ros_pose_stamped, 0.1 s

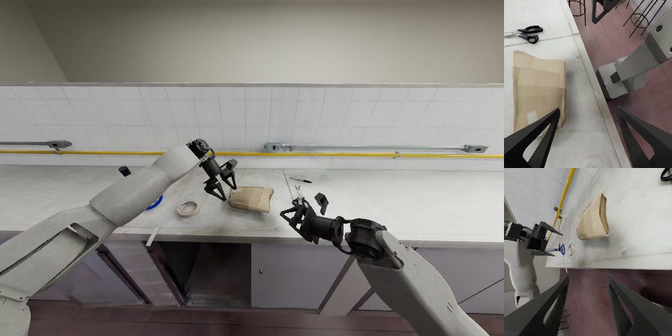R 480 -62 139, 63 65 -43, 2 -56 -83, 60. L 598 153 155, -32 -56 -76, -93 35 14, 90. Base. Head 0 29. Camera 149 60 520, 87 0 -49, 0 -100 0
right_pose: {position: {x: 0.4797, y: -0.0616, z: 0.1386}, orientation: {x: -0.831, y: 0.150, z: -0.300, w: 0.444}}
right_gripper: {position: 0.0599}
left_pose: {position: {x: 0.5983, y: 0.1525, z: 0.1547}, orientation: {x: 0.554, y: -0.758, z: 0.140, w: 0.314}}
left_gripper: {position: 0.0896}
base: {forward: 0.0000, left: 0.0000, turn_left: 0.000}
head: {pan: 0.000, tilt: 0.504}

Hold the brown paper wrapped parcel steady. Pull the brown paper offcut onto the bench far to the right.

right_gripper: {position: 0.0596}
left_pose: {position: {x: 0.5984, y: 0.1526, z: 0.1546}, orientation: {x: 0.554, y: -0.758, z: 0.140, w: 0.314}}
left_gripper: {position: 0.0894}
base: {forward: 0.0094, left: 0.0000, turn_left: 0.000}
